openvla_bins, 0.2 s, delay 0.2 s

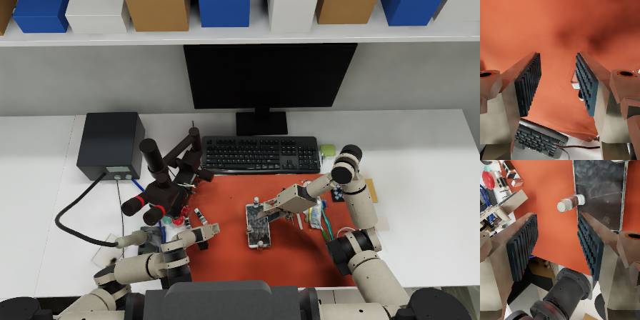R 82 179 1080, -57 46 68, 82 34 46, 32. L -102 235 1170, 22 6 97, -94 27 20, 28. Camera 1190, 1 -46 -89

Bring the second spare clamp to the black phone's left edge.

130 128 126 114 144 144 109 124 128 129 123 121 110 99
